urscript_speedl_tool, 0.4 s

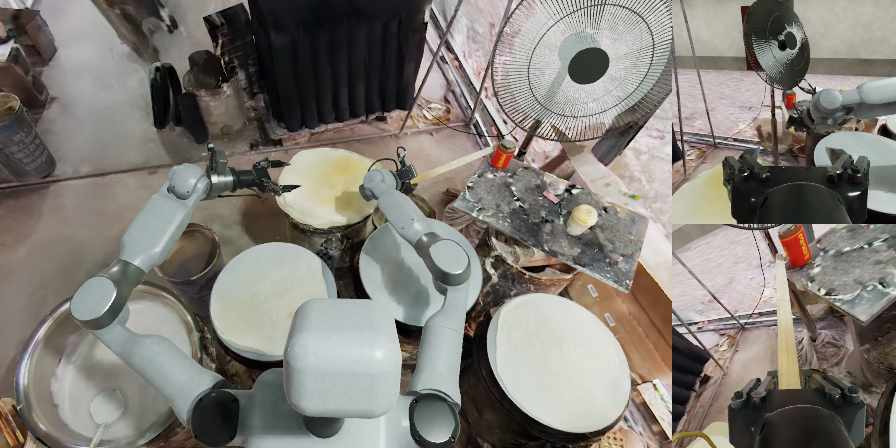R 270 1146 947, 50 64 58, 42 40 -81, 26. L -131 919 782, 86 34 37, 39 0 -92, 87. Camera 2014, -1 83 55, 100 1 0

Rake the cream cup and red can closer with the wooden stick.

speedl(in_tool([0.015, 0.029, 0.000, -0.10, 0.04, 0.09]), a=5) # right
rq_move(255) # right
speedl(in_tool([0.000, 0.000, 0.000, 0.00, 0.00, 0.00]), a=5) # left
rq_move(0) # left
